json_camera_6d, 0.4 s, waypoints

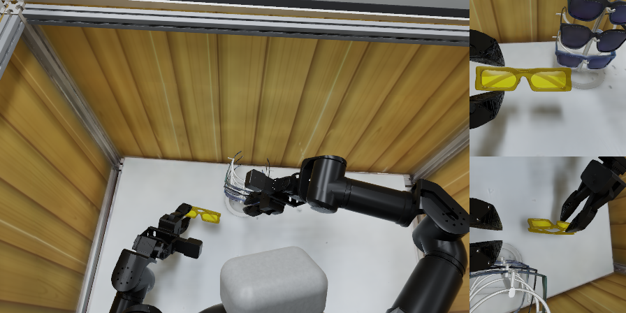R 37 158 1128, -53 28 80, 20 -88 44, 14. L -157 194 1219, 32 -23 92, -16 94 29, 34. Camera 1270, 1 -45 -89
{"right": {"position": [0.037, 0.158, 1.128], "rotation": [-0.825, -0.389, -0.410, 0.197, -0.878, 0.436], "gripper": 0.014}, "left": {"position": [-0.157, 0.194, 1.219], "rotation": [0.932, 0.244, -0.267, -0.163, 0.942, 0.292], "gripper": 0.034}}

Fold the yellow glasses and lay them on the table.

{"right": {"position": [0.053, 0.153, 1.129], "rotation": [-0.840, -0.339, -0.424, 0.174, -0.908, 0.381], "gripper": 0.015}, "left": {"position": [-0.166, 0.182, 1.236], "rotation": [0.945, 0.202, -0.255, -0.145, 0.963, 0.228], "gripper": 0.023}}
